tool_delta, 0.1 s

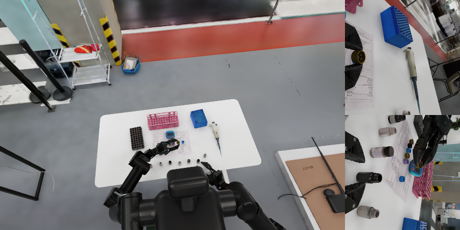R 155 1340 437, -57 31 76, 80 0 60, 34. L 1 1295 587, 77 40 49, 38 34 -86, 22. Camera 1366, -2 84 54, 100 3 0

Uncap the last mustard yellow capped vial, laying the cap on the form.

R504479498496501502501 L486497517497495483485
